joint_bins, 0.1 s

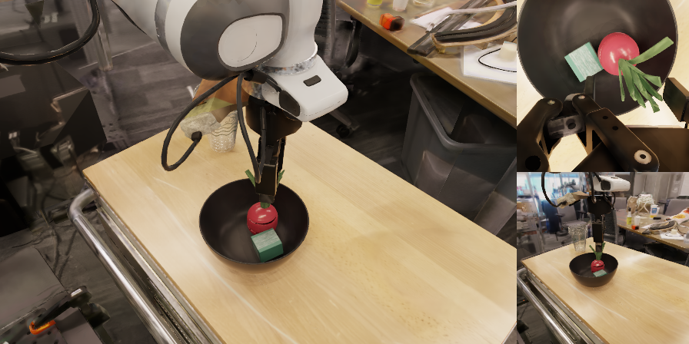R joints 1 -3 -6 -130 0 126 45, 503 -49 115, -3 1 -100, 77 64 -2, 65. Camera 211 -345 542, 48 53 -70, 74 -67 0

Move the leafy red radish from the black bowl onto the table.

128 129 128 127 128 130 128 190
